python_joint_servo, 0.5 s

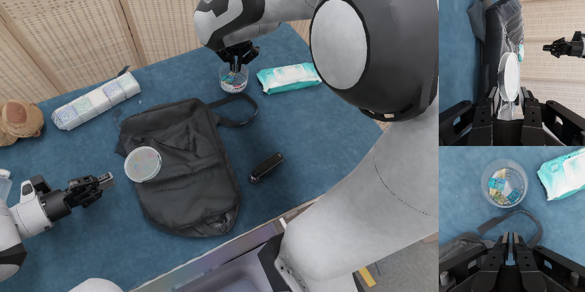R joints 1 5 -3 -131 -2 138 -14, 532 -272 180, 4 -3 -100, -53 -85 1, 6. L joints 23 27 4 -146 -75 97 39, 367 185 82, 22 -96 -19, 4 -19 98, 30. Camera -12 -5 805, 44 -17 -88, -38 -93 -1
right.servo_j([0.024, 0.085, -0.052, -2.293, -0.032, 2.415, -0.242])
right.gripper.move(0.006)
left.servo_j([0.403, 0.475, 0.079, -2.550, -1.312, 1.698, 0.682])
left.gripper.move(0.030)

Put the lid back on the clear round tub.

right.servo_j([-0.041, 0.269, -0.041, -2.051, 0.017, 2.319, -0.730])
right.gripper.move(0.000)
left.servo_j([0.403, 0.475, 0.076, -2.551, -1.312, 1.701, 0.682])
